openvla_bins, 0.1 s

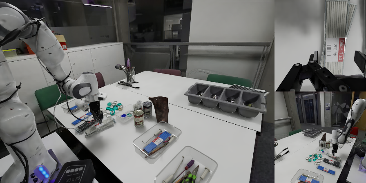R -272 202 928, 5 91 41, -70 -25 66, 69. Camera 627, -7 -91 -41

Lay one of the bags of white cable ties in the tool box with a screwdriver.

128 128 128 128 128 128 202
